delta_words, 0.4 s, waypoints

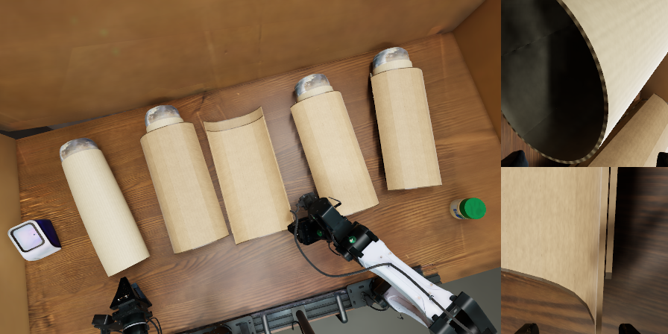R 135 962 -28, -54 84 4, 82 51 24, 34. L -337 905 -187, -36 48 80, -19 -88 43, 52. Camera 1034, 0 99 16, 100 0 0

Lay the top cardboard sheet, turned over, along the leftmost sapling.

R left 19 down 40 away 2 tipnear 1 cw 1 tipright 2 close 14 L right 0 tipaway 0 open 1
